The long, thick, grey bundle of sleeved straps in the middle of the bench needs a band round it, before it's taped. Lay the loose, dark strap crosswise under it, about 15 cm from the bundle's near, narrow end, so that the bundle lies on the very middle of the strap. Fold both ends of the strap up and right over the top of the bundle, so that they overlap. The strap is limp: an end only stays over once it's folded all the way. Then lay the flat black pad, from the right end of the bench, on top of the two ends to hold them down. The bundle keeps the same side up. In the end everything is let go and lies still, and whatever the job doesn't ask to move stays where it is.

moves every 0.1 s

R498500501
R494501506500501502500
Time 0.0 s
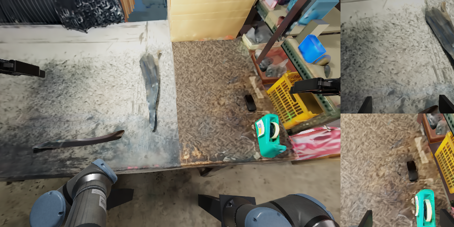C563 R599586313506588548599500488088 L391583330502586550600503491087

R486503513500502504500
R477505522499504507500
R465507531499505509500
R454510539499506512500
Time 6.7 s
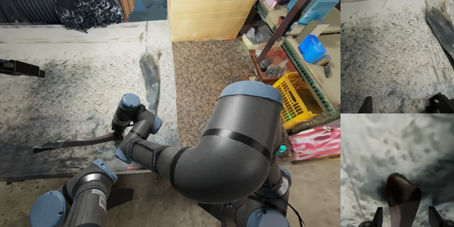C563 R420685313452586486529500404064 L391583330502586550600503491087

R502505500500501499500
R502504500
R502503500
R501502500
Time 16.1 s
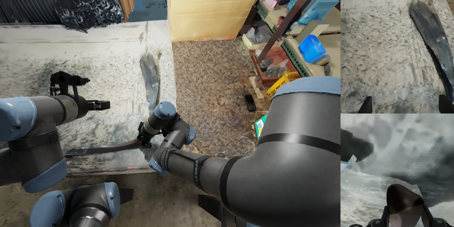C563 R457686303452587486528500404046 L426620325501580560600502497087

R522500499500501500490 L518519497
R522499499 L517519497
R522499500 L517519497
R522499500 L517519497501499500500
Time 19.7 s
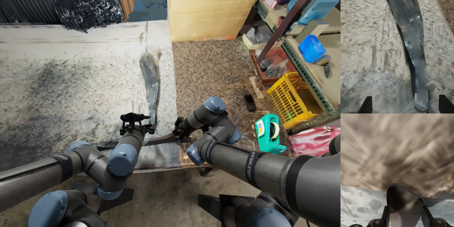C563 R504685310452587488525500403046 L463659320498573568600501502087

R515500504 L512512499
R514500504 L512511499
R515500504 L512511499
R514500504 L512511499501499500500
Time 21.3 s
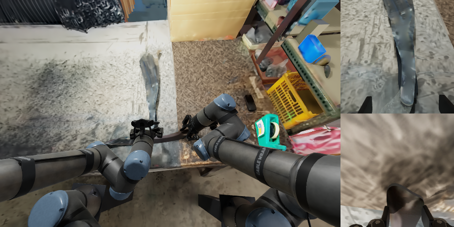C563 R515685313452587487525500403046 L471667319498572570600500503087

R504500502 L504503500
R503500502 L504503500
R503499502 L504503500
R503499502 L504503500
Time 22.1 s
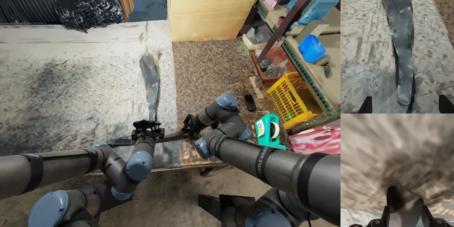C563 R516685314452587487525500403046 L472668319498571570600500503087

R503500502 L503502499501499500500
R502500501 L503502500
L502501500
hold
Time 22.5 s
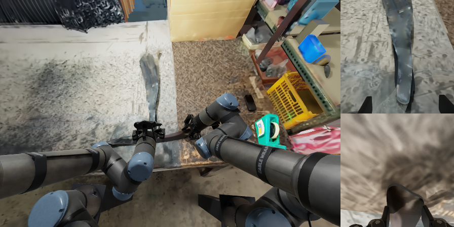C563 R517685314452587487525500403046 L473669319497571570600500504087

hold
hold
hold
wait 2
L501504505500500500478
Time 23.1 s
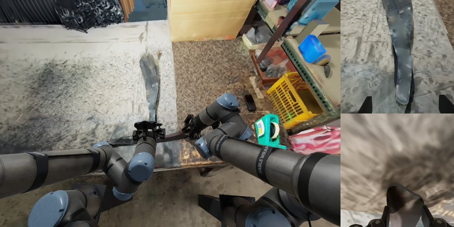C563 R517685314452587487525500403046 L473669319497571571600500504087

L501507509500500500478
L501511514500500500478
L501513517
L501514519500500500489
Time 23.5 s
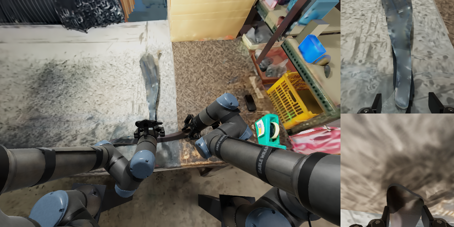C563 R517685314451587488525500403046 L473671322497571571600500504065

L501514518
L500514518
L500515518
L500515519
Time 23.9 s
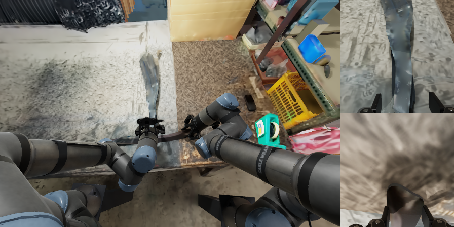C563 R517685314451587488525500403046 L474674326497571571600500504065

L500516519
L500515518
L500514517
L500512513
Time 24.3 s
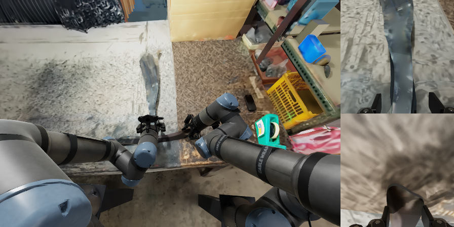C563 R517685314451587488525500403046 L474678330497571571600500504065

L499511512
L499510511
L499510510
L499509510
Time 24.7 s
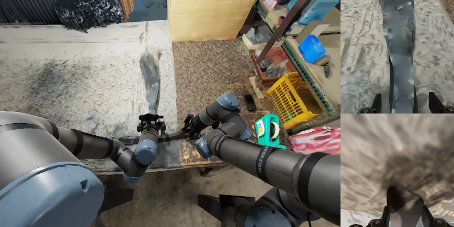C563 R517685314451587488525500403046 L474680333497571571600500504065

L499509509
L499508508
L499507507
L499507507
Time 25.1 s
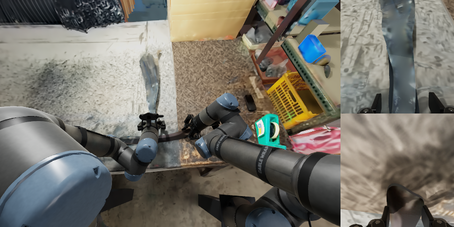C563 R517685314451587488525500403046 L474682335497571571600500504065

L499506506
L499505506
L499505505
L499504505
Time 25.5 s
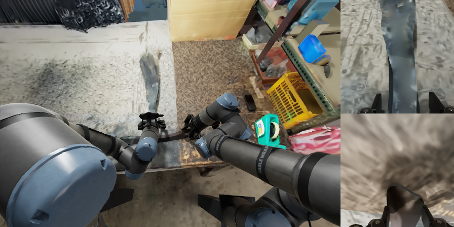C563 R517685314451587488525500403046 L474684336497571571600500504065

L499504504
L499504504
L499504504
L500503503
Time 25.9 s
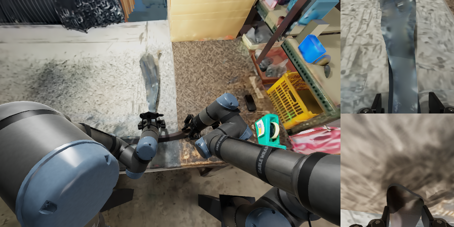C563 R517685314451587488525500403046 L474684337497571571600500504065

L500503503
L500503503
L499503503
L499503503
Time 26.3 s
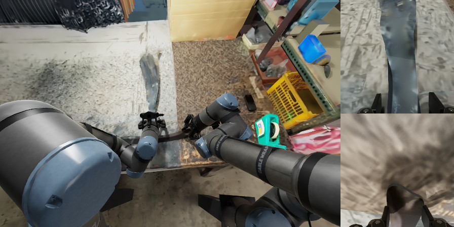C563 R517685314451587488525500403046 L474685338497571571600500504065

L499502502
L499502502
L499501501500500500460
L499500501500500500460
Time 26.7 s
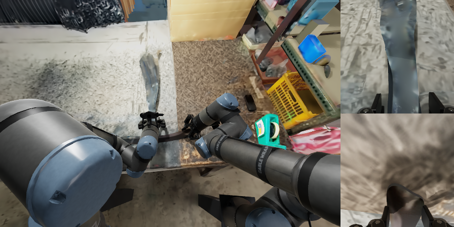C563 R517685314451587488525500403046 L474686338497571571600500504065

L499499501500500500460
L500498500
L500498500500500500460
L500497500500500500460
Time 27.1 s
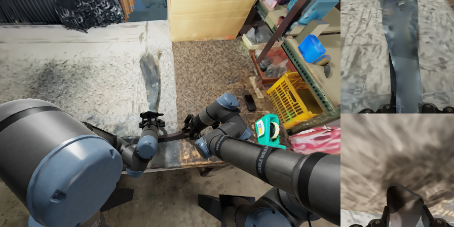C563 R517685314451587488525500403046 L473686338497571571600500504026

L500497500500500500473
L500498500500500500474
L500498500500500500475
hold
hold
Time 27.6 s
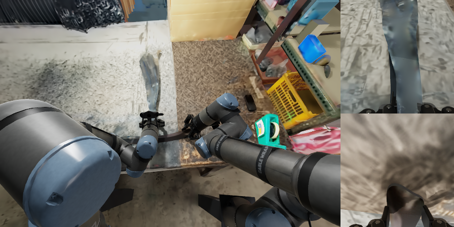C563 R517685314451587488525500403046 L473685338497571571600500504024

hold
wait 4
R500500501 L500495501
R500500502 L500489503
R500501503 L499483504
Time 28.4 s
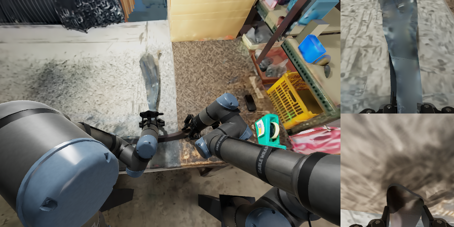C563 R517685314451587488525500403046 L473684338497571571600500504024

R500501504 L499479505
R500501504 L499477506
R501502504 L499476507
R501501504 L499478506
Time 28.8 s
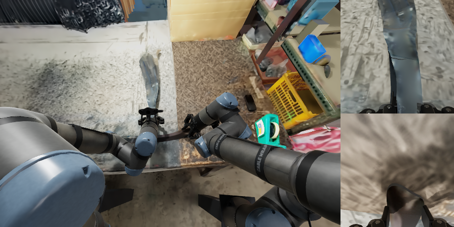C563 R517686315452587487525500403046 L473679340497571571600500504024

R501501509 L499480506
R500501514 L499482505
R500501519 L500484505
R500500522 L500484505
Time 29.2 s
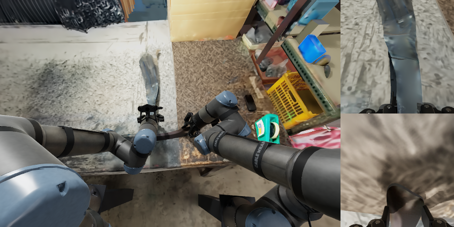C563 R517686318452587487525500403046 L473674341497571571600500504024

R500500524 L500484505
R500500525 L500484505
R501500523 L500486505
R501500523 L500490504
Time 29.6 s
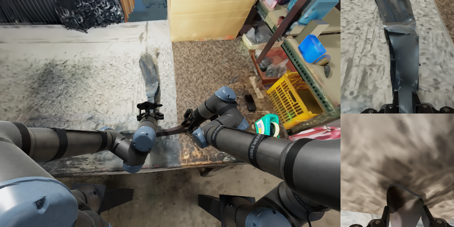C563 R517686323452587487525500403046 L473671342497571571600500504017

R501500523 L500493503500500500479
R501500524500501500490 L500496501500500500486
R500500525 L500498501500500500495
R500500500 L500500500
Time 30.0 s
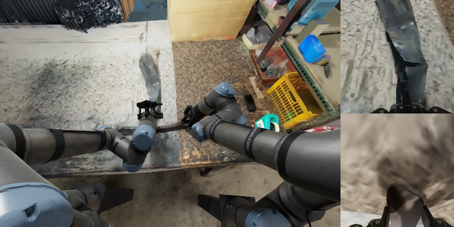C563 R517686329451587488525500403046 L473669342497571571600500504000

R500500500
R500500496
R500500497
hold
